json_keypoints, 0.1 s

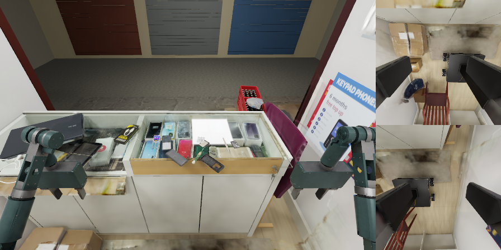R 468 -430 66, -2 -2 -100, -1 -100 2, 80. L 469 430 63, -2 2 -100, 2 -100 -2, 80. Base. Camera 103 -2 662, 80 1 -60, 0 -100 0
{"right": {"points": [470.4, -428.0, 186.3, 468.8, -380.4, 65.3, 468.0, -480.4, 67.3]}, "left": {"points": [471.9, 428.5, 183.2, 470.2, 380.5, 62.4, 468.6, 480.4, 64.0]}, "base": [0.0, 0.0, 0.000]}

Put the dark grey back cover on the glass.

{"right": {"points": [470.6, -428.2, 200.4, 468.8, -380.7, 79.4, 468.0, -480.7, 81.4]}, "left": {"points": [471.9, 428.4, 197.3, 470.3, 380.5, 76.4, 468.5, 480.3, 78.2]}}
